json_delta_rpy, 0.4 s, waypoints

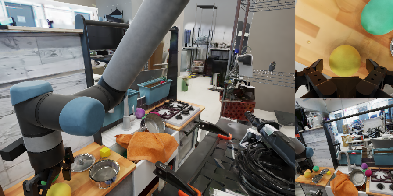R 587 360 159, 0 0 -100, 50 -87 0, 85. Camera 181 459 550, 61 -72 -34, -76 -65 0

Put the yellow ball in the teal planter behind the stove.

{"arm": {"position": {"x": 1.7, "y": 0.9, "z": -12.4}, "rotation": {"roll": 0.1, "pitch": -0.3, "yaw": -0.1}, "grip": 0.95}}
